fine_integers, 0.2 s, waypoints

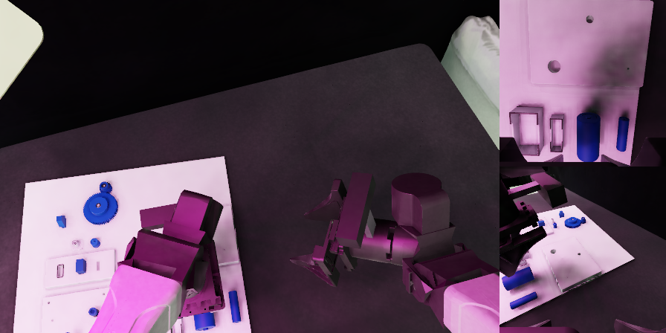R 335 -159 108, 56 72 -42, 79 -61 0, 73. L 291 35 68, 15 -3 -99, -12 -99 1, 44. Camera 158 -2 769, 44 -15 -89, -32 -95 1
33497,-15869,10795,-20680,-10206,-13321,7336,29111,3465,6783,31080,-1925,2355,4398

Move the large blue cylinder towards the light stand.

33426,-15806,10779,-20720,-10148,-13338,7400,29758,2631,7170,30791,-1948,2654,4376
